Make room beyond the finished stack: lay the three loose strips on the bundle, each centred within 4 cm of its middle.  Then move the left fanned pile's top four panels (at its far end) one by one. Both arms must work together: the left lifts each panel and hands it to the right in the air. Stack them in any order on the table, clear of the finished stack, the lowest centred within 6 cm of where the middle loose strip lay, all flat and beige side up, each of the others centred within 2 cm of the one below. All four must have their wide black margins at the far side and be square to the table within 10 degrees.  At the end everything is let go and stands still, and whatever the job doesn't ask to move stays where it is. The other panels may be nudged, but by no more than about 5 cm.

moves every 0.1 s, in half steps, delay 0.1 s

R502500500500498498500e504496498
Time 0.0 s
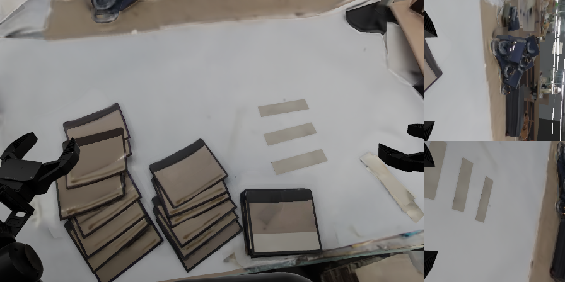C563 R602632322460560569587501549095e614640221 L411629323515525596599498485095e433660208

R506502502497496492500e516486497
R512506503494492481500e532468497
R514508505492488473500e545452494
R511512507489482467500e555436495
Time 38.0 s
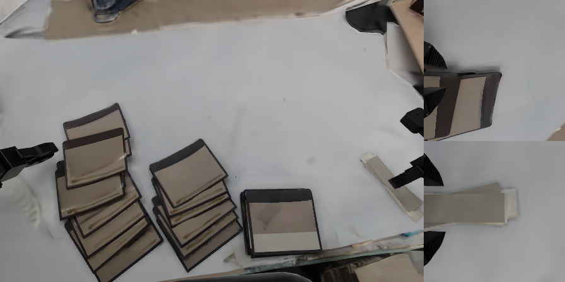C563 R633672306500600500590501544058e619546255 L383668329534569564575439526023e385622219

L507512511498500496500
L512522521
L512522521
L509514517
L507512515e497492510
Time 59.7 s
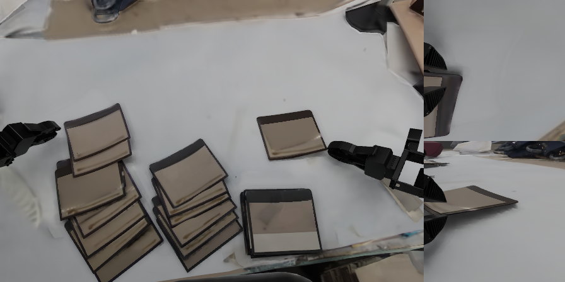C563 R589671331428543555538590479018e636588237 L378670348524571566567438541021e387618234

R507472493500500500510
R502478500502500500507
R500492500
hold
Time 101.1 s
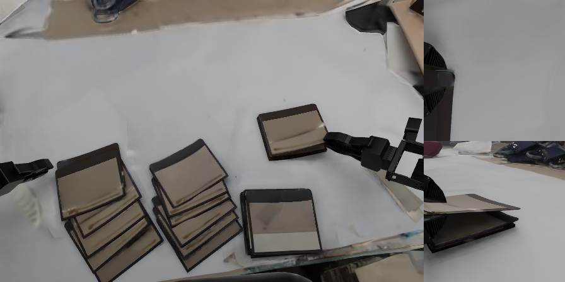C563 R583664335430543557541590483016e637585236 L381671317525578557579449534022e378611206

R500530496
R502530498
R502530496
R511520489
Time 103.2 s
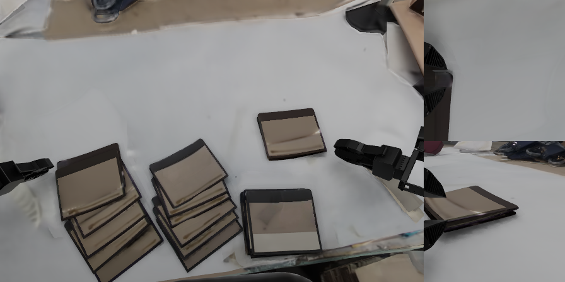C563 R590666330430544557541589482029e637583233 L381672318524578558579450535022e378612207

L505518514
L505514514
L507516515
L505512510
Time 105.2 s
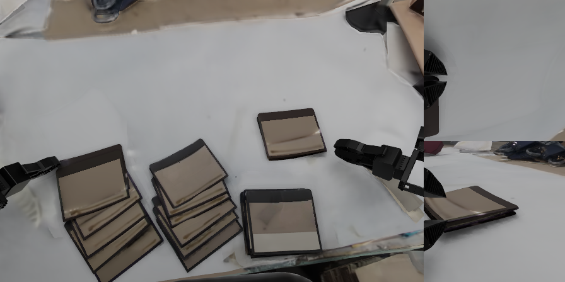C563 R590666330430544557541589482029e637583233 L384674322536565567571434525007e380616206

L490478497519502486494
L490482497519502486495
L492482497517502485495
L492482497517502485496
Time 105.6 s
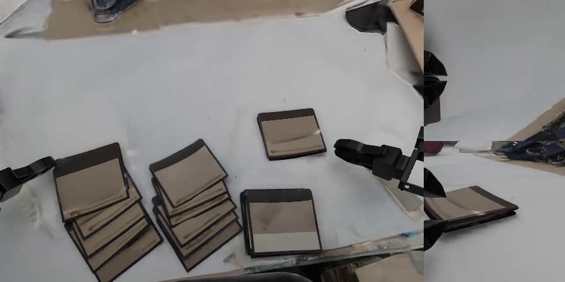C563 R590666330430544557541589482029e637583233 L383670321544551574564424514005e381617203

L492482499519502486496
L492484499519502486496
L494482499519502486497
L494480498521502488497
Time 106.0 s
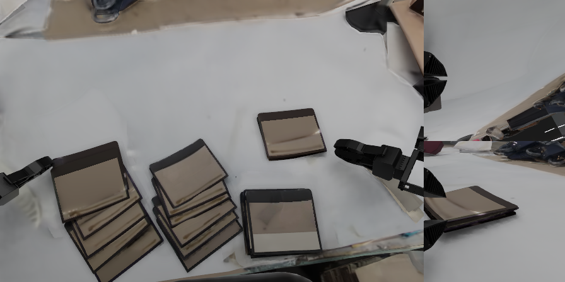C563 R590666330430544557541589482029e637583233 L383667320551536578555417502004e382619202

L494480496521504488497
L497480494521504490498
L496476496523504492498e510518499
L499474494523504494498
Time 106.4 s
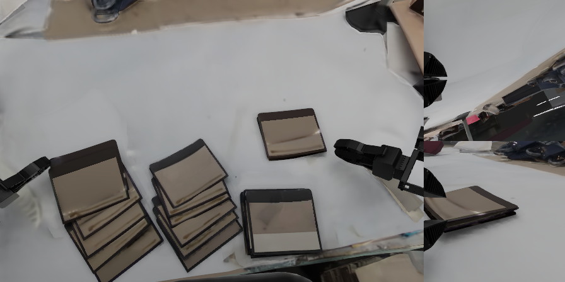C563 R590666330430544557541589482029e637583233 L384664319557520580547413488003e383621202

L497472494523504494498
L497470494525506494498
L497474492525506492498
L498478496521504494498
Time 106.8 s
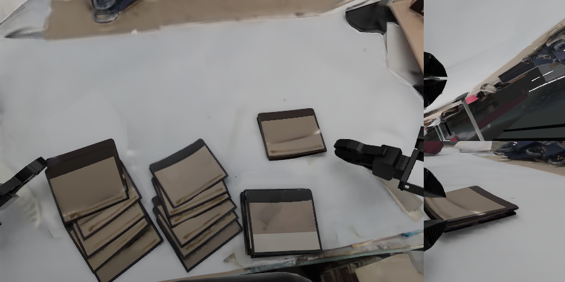C563 R590666330430544557541589482029e637583233 L384659317561504579542414472003e385624202

L496480498516502495498
L496484500510502499499
L496490502
L496490504
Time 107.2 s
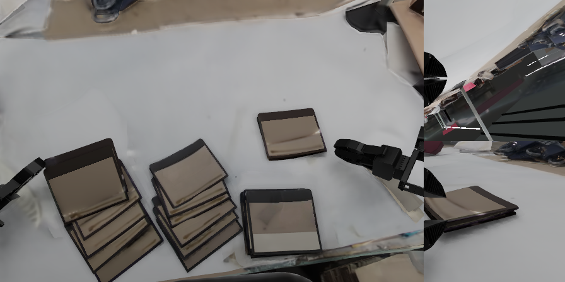C563 R590666330430544557541589482029e637583233 L385657316563495578538415464002e386626203

L496490504
L496490504
L496490504
L496492502
L496494502
hold
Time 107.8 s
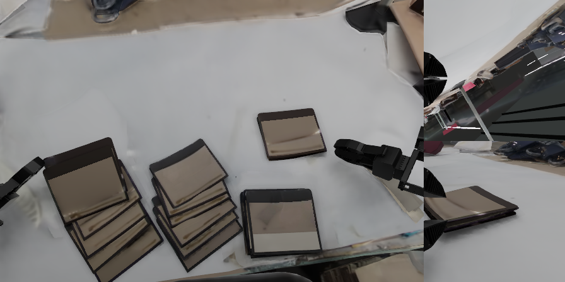C563 R590666330430544557541589482029e637583233 L384656316563495578539416463002e386626203

hold
hold
hold
L490502521500496504499
L480502544498494506499
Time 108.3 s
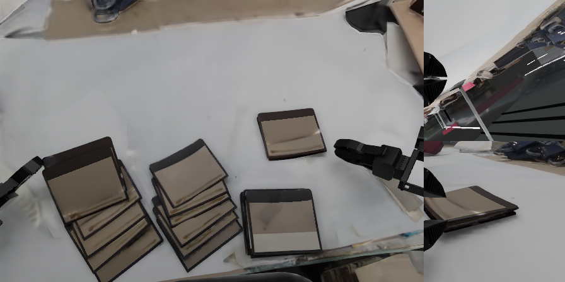C563 R590666330430544557541589482029e637583233 L384656317562495578540416463002e386626204

L477496560500494504499
L476496566500492502499
L476496568500492500499
L474496568500492500499
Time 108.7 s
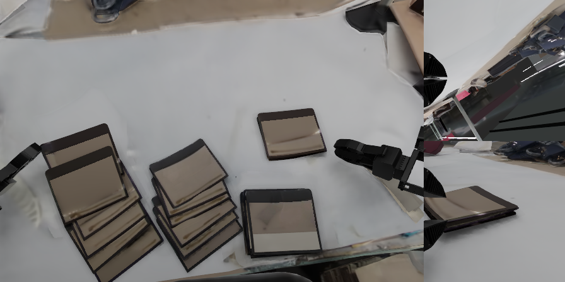C563 R590666330430544557541589482029e637583233 L379656328558498581544417466002e386626214

L474490568500490500499
L474490568500486498499
L477492558500482498499
L482492549500478498499
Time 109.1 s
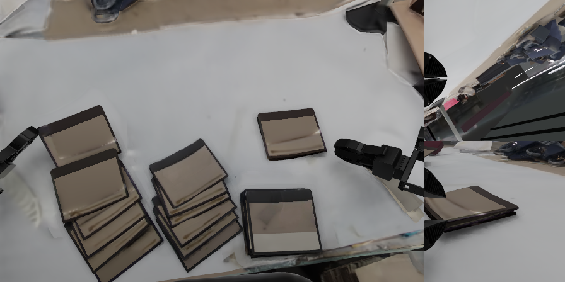C563 R590666330430544557541589482029e637583233 L373656341551498586547417470002e389626226

L484490541502476500499
L489494533502478500499
L496498518500488498499
L497498514500490498499
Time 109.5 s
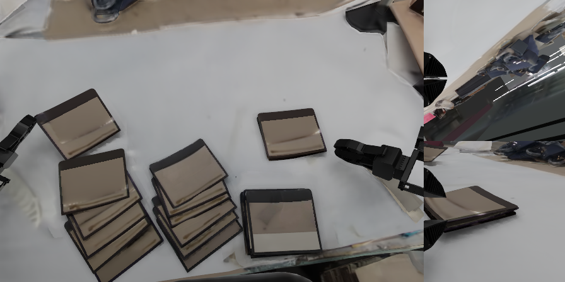C563 R590666330430544557541589482029e637583233 L369654349537498593551417478002e391630226

L494498518500488500499
L498498518500490500499
L499498514500492498499
L497498512500492498499e516518501
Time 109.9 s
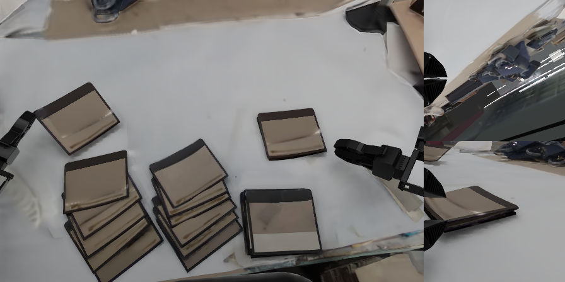C563 R590666330430544557541589482029e637583233 L368653352530498595553417482002e393632225

L497500512500490500499e518520502
L497498512500490498499
L497498510500492498499
L501500506
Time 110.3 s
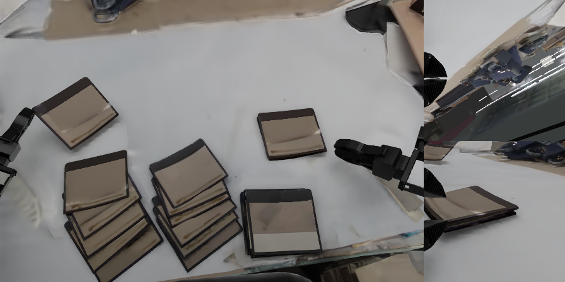C563 R590666330430544557541589482029e637583233 L367653355523498597554417486002e395635225

hold
hold
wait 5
L506474499
L514448497
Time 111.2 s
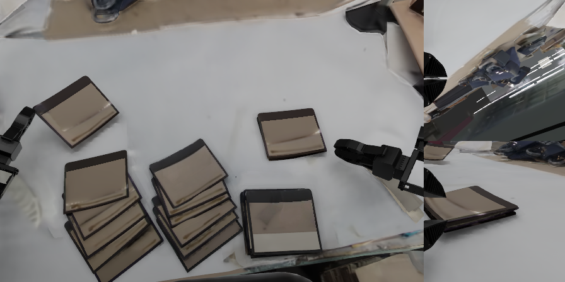C563 R590666330430544557541589482029e637583233 L367652355522498598553417486002e396635225

L535428495500504500499
L549424492498506500499
L565452493496510498499
L573480496494512496499
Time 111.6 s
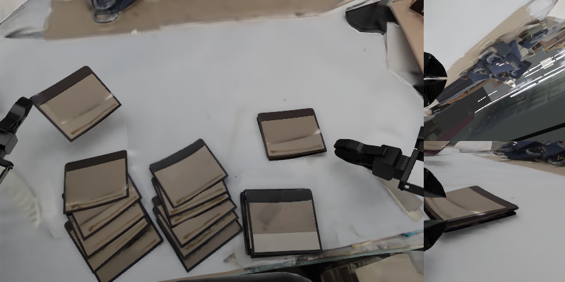C563 R590666330430544557541589482029e637583233 L374639355524499597552416486002e395637220

L579500497490512495499
L552498498494508498499
L550498498496506498499e518516502
L562502497492508495499e522520504
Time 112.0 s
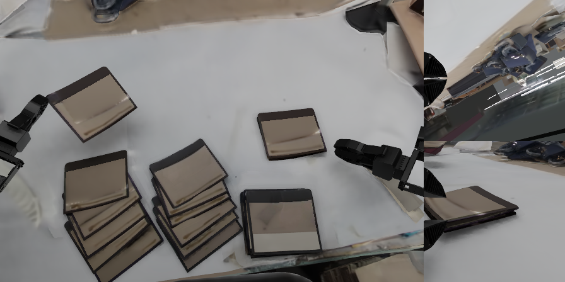C563 R590666330430544557541589482029e637583233 L387638354530503595549414487002e397639219

L579500497493512493499
L548496498496508496499
L550500498494508496499
L564504497490510495499
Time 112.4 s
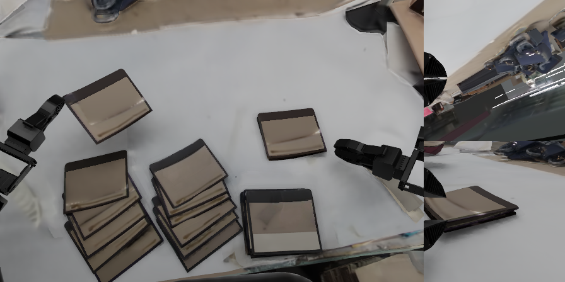C563 R590666330430544557541589482029e637583233 L398638354536506593545411489002e401642219

L580502499492512495499
L554500499496508498499
L554500499494508496499
L564500497492510495499
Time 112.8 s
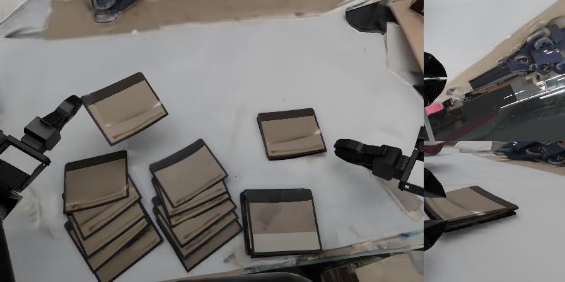C563 R590666330430544557541589482029e637583233 L410638354541509591541409491002e404644220

L582500499493512493499
L552496500496508496499e521512514
L552498498496508498499
L560496499492510495499
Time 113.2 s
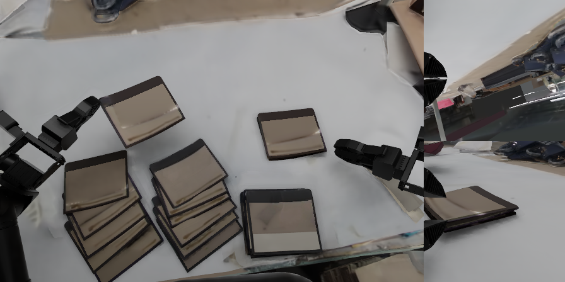C563 R590666330430544557541589482029e637583233 L422639353547512588538408493002e407646222

L580494499493512493499
L554496501496508498499
L554496501496508498499
L562496499494510496499
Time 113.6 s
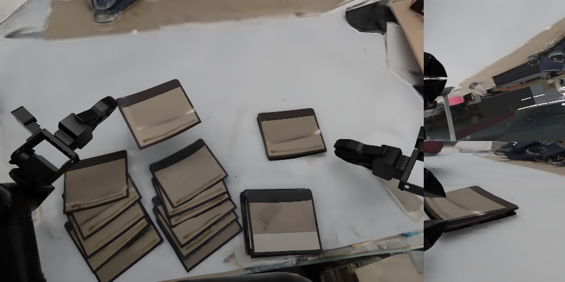C563 R590666330430544557541589482029e637583233 L434639353552515584534406496002e411648224

L580496499493512493499
L550498500494508496499
L552496500496508496499
L562498499494508496499
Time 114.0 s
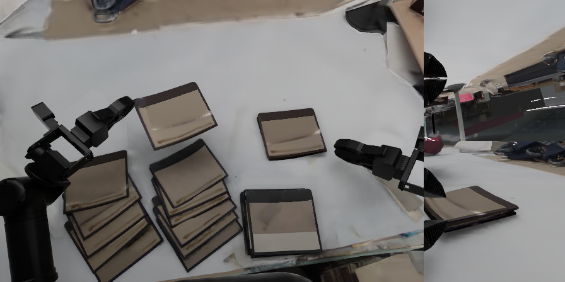C563 R590666330430544557541589482029e637583233 L446639353558517580531405498002e414649227

L580498499493512493499
L552494500496508496499
L546496502496506498499
L548500500494506498499
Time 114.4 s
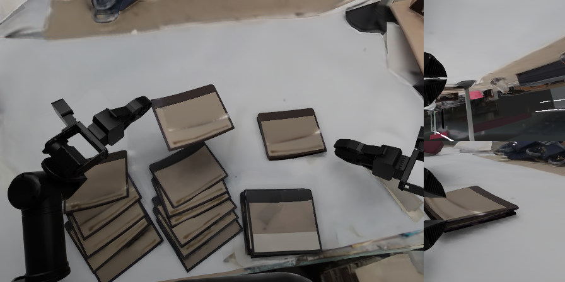C563 R590666330430544557541589482029e637583233 L458639352563518576527404501002e418650230

L556494499496510496499
L542496500496508498499
L532498501496504498499
L526498500498504498499
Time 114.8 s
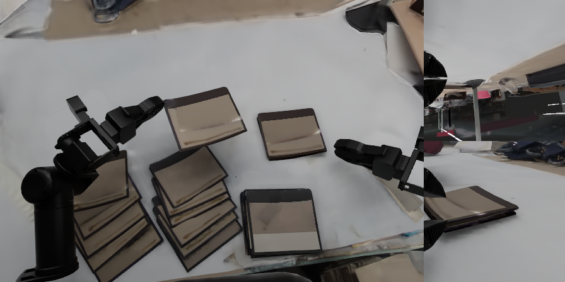C563 R590666330430544557541589482029e637583233 L467639352567520572525403503002e421651232

L522498500e492496503
L518498502498502498499e488494503
L518500500
L518498500498504500499
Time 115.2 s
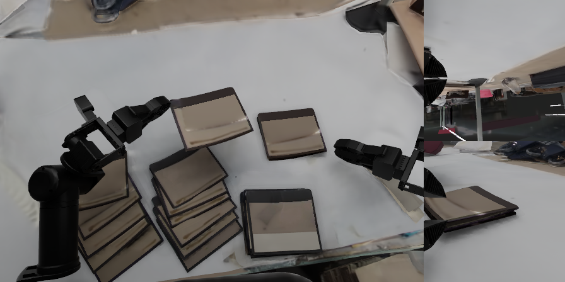C563 R590666330430544557541589482029e637583233 L471639352568520571524403504002e421651232

L516498499
L514498501
L510500501
Le492496501
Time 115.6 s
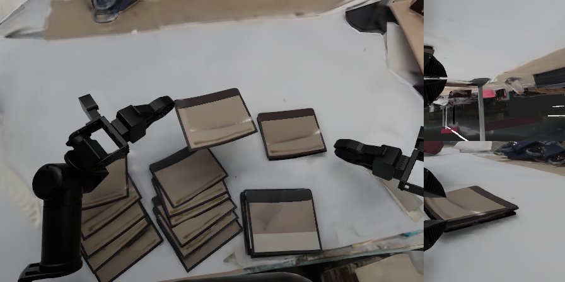C563 R590666330430544557541589482029e637583233 L473639352569520569523403505002e421651233

Le490496501
hold
hold
hold
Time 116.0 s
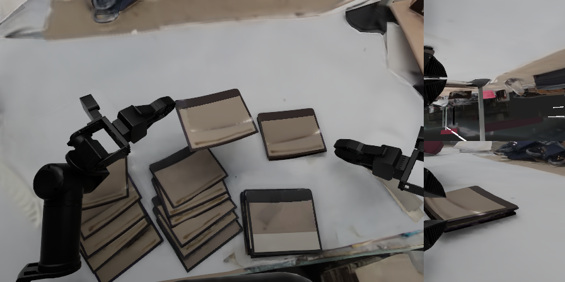C563 R590666330430544557541589482029e637583233 L474639352569520569524403505002e420650233

hold
hold
hold
R472492504504496504500e500504504
R403470510511490515500e499512514
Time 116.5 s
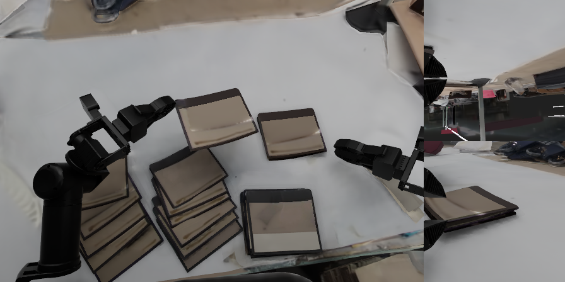C563 R589665330430543556541589482029e637583234 L474639352569520569524403505002e420650233

R322438511518482526500e496524526
R271408497521476536500e493530534
R271388479521476538500e491532533
R310392466517480534500e491526529
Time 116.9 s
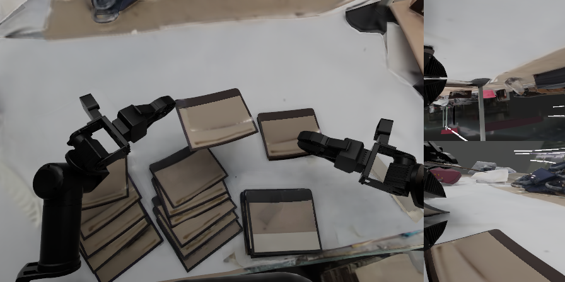C563 R554652331417522551525597498029e636588238 L474639352569520569524403505002e420650233

R380422470510488523500e494516518
R451464486505496510500e498508506
R492490497
hold
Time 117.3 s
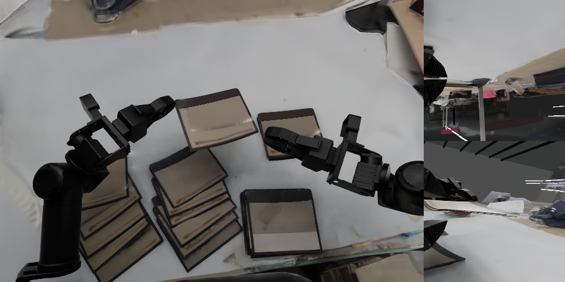C563 R533639326412507546511599505029e635591242 L474639352569520569524403505002e420650233

hold
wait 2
R494502505
R487504509
R485504509
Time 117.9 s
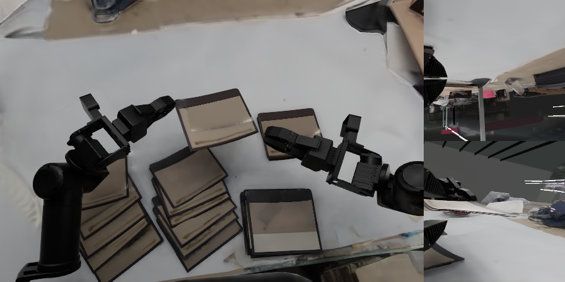C563 R533640327412507546511599506029e635591242 L474639352569520569524403505002e420650233

R489502509
R489502509
R487500509
R491500507
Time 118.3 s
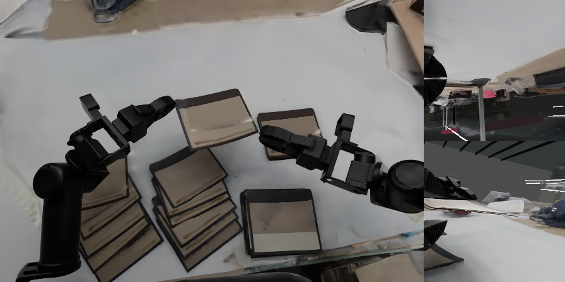C563 R530640328412507546511599506029e634593244 L474639352569520569524403505002e420650233

R491498507
R491500507
R491498507
R493500507
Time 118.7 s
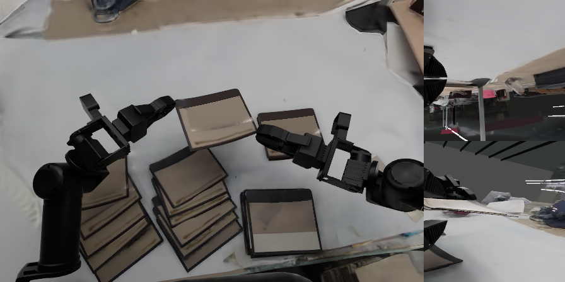C563 R528641329412507546511599506029e634594245 L474639352569520569524403505002e420650233

R493498507
R494500505
R494498505
R493500507
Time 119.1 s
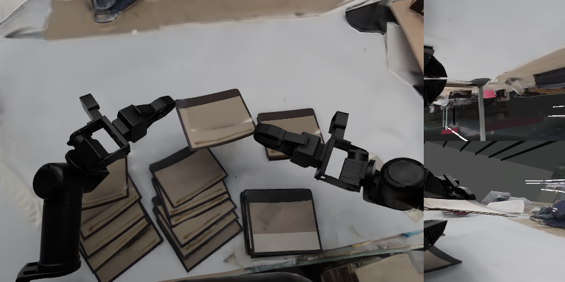C563 R527641329412507546511599506029e633595246 L474639352569520569524403505002e420650233

R493498507
R493498507
R491498507
R491500507
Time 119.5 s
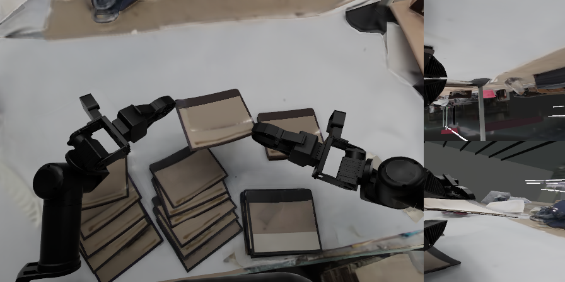C563 R526641330412507546511599506029e633596247 L474639352569520569524403505002e420650233

R496500506498500502471
R498500504498500502471
R500498502500500500479
hold
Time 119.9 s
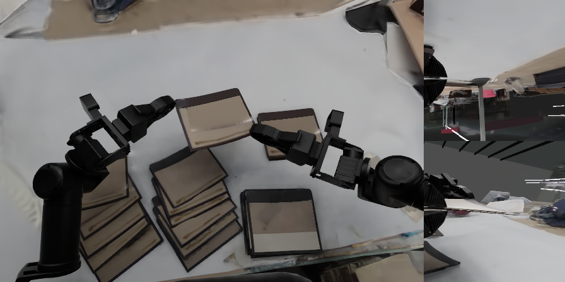C563 R525641331412508546511599505004e632597248 L474639352569520569523403504002e420650233

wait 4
L498502498500500500521
L498502498500500500521
L481502486500500500517
L464502475500500500507
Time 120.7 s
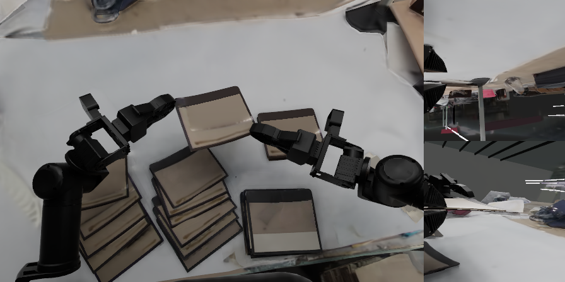C563 R525641331412507546511599505004e632597248 L473639352569520569524403504017e419650232

L445500465
L439500461
L456502472
L456500474500500500510
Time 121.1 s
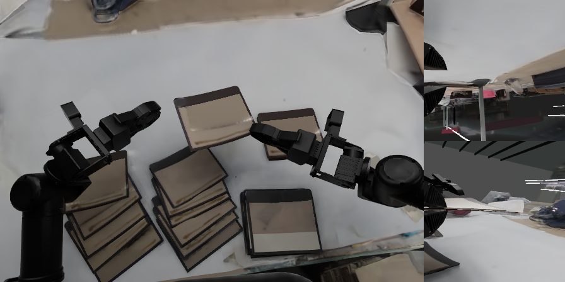C563 R525641331412507546511599505004e632597248 L463639346569520569524403504021e414649226

L450494470500502498510
L446494475500500500508
L456498480498500500516
L459498483498500500514
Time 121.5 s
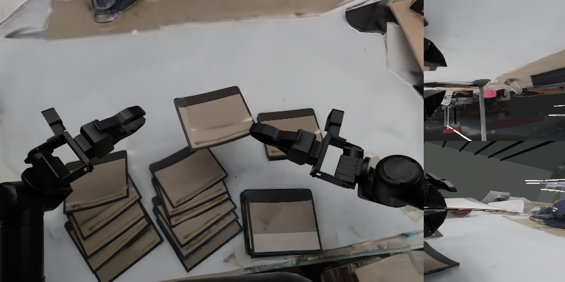C563 R525641331412507546511599505004e632597248 L454637340570520569524403504031e408647222

L463498485500498500510
L471498488
L479498488
L481496492500500500507
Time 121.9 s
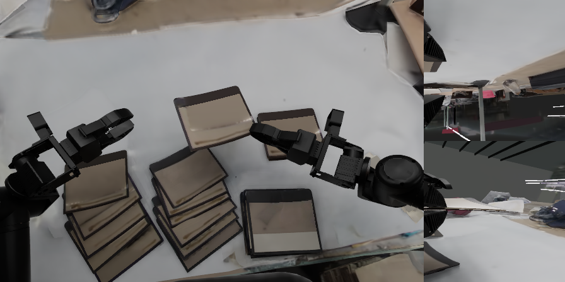C563 R525641331412507546511599505004e632597248 L448637338569520569524403504043e405646219

L483500493500500500507
L485500493500500498506
L485500493
L484500495
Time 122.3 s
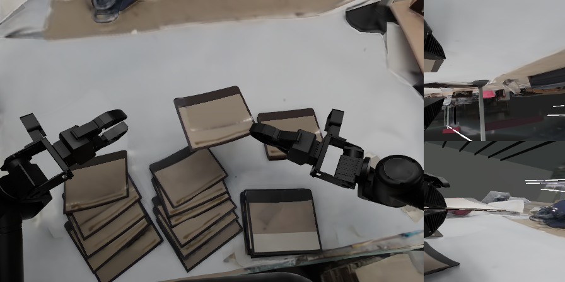C563 R525641331412507546511599505004e632597248 L445636336570520569524403504049e403645218

L488498495
L494500498
hold
hold
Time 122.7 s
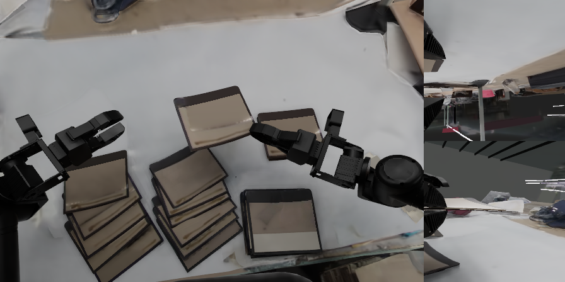C563 R525641331412507546511599505004e633596247 L443636335570520569523403504049e403644218

hold
R531512509499502494497e505490490
R612540526494508477497e517464467
R713562542489518459497e525436442
R776556535486526451497e524420426
R768530513484526454497e516424427
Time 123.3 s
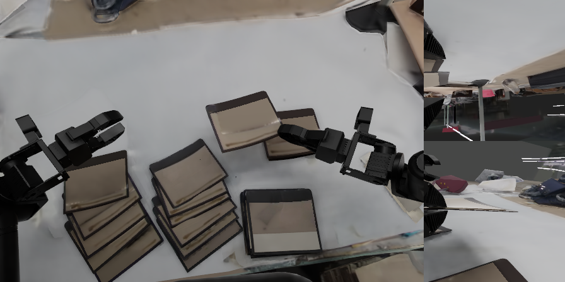C563 R553649335418526551529596498003e635589241 L443636335570520569523403504049e403644218

R687508498489520469497e508446451
R582500499497510488497e502478478
R516500499
hold
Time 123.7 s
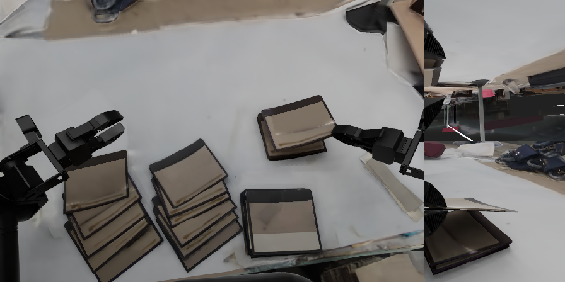C563 R584651335430543557545588488003e637580232 L443636335570520569523403504049e403644218

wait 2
R502510500
R500518498496500502497
R500522498
R502524498496502502497
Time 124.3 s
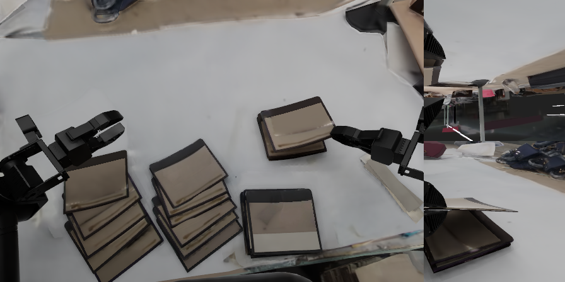C563 R583653335430543556544589487003e637580232 L443636335570520569523403504049e403644218

R502524498
R502524498496502502497
R502516500498502502514
R502510500498502500513
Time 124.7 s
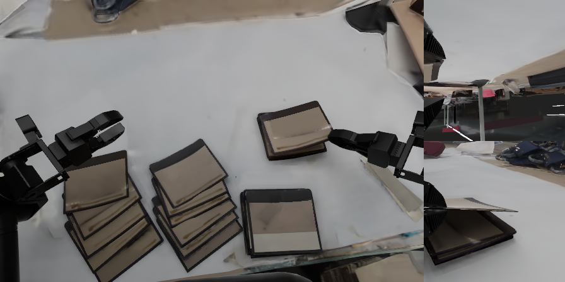C563 R583657335430544556543589485004e637582234 L443636335570520569523403504049e403644218

R502514500500500500511
R502522500
R502528498
R502528498
